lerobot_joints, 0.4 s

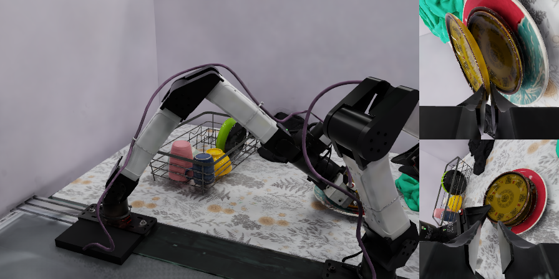R joints -46 62 34 -21 -70 4, 253 -338 181, 83 49 -26, 15 -65 -75, 26. L joints -66 126 86 2 -9 83, 297 -205 78, 46 -64 -61, -36 50 -79, 6. Camera -684 -224 579, 86 35 -38, 37 -93 0
{"right_j1.pos": -46.4, "right_j2.pos": 61.8, "right_j3.pos": 34.4, "right_j4.pos": -21.3, "right_j5.pos": -69.9, "right_j6.pos": 4.3, "right_grip.pos": 29, "left_j1.pos": -66.1, "left_j2.pos": 126.4, "left_j3.pos": 86.3, "left_j4.pos": 1.6, "left_j5.pos": -8.7, "left_j6.pos": 83.0, "left_grip.pos": 6}

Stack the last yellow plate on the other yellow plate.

{"right_j1.pos": -46.4, "right_j2.pos": 61.8, "right_j3.pos": 34.4, "right_j4.pos": -21.3, "right_j5.pos": -69.9, "right_j6.pos": 4.3, "right_grip.pos": 29, "left_j1.pos": -66.1, "left_j2.pos": 127.6, "left_j3.pos": 84.5, "left_j4.pos": 3.2, "left_j5.pos": -8.5, "left_j6.pos": 82.7, "left_grip.pos": 0}
